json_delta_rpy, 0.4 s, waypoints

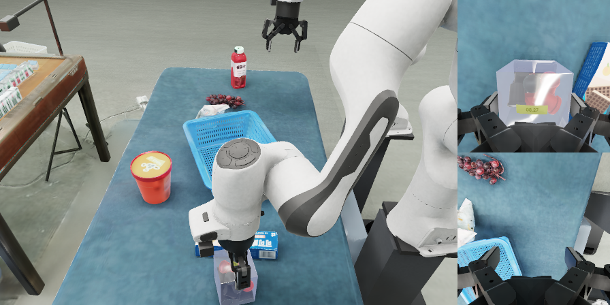R 365 -245 292, 3 14 -99, -99 -12 -5, 85. L 484 461 94, 0 0 -100, 29 -96 0, 85. Camera 474 871 765, 5 -76 -64, -100 -7 1

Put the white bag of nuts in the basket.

{"right": {"position": {"x": 164.5, "y": -5.4, "z": -71.6}, "rotation": {"roll": 23.7, "pitch": -7.0, "yaw": 20.7}}, "left": {"position": {"x": -6.9, "y": -0.3, "z": 82.2}, "rotation": {"roll": 0.2, "pitch": 0.1, "yaw": -0.1}}}
